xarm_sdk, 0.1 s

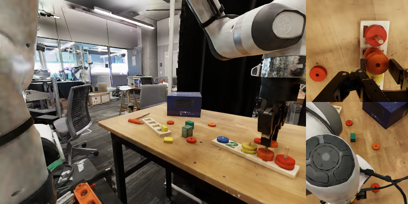R 530 -232 68, -1 0 -100, -100 9 1, 37. Camera 64 -299 254, 62 75 -21, 77 -64 -2
arm.set_servo_cartesian([529.9, -231.9, 67.9, 179.5, 0.0, -95.4])
arm.set_gripper_position(387)

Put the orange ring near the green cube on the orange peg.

arm.set_servo_cartesian([527.9, -229.5, 69.0, 179.7, 0.0, -95.7])
arm.set_gripper_position(5)
